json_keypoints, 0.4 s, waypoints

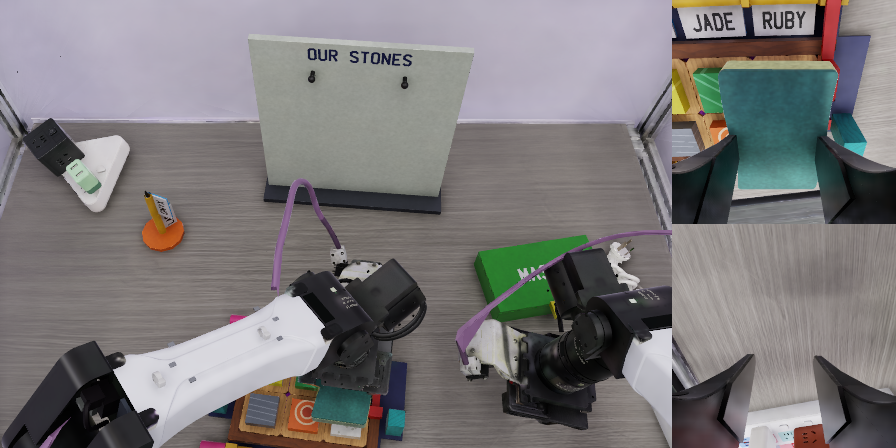R 218 -259 105, 4 27 -96, 99 -13 0, 47. L 253 -17 73, 26 -7 -96, -16 -99 3, 55. Camera -11 2 861, 54 -1 -84, -1 -100 1
{"right": {"points": [213.4, -290.5, 220.8, 184.3, -254.4, 105.2, 251.0, -262.9, 105.3]}, "left": {"points": [221.3, -8.4, 188.4, 246.9, -53.6, 74.0, 258.6, 20.2, 71.8]}}

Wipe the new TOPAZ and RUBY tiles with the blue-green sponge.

{"right": {"points": [213.5, -290.4, 221.1, 184.2, -254.3, 105.4, 251.3, -262.9, 105.5]}, "left": {"points": [215.7, -6.9, 178.8, 244.9, -28.0, 63.1, 249.3, 5.5, 63.0]}}
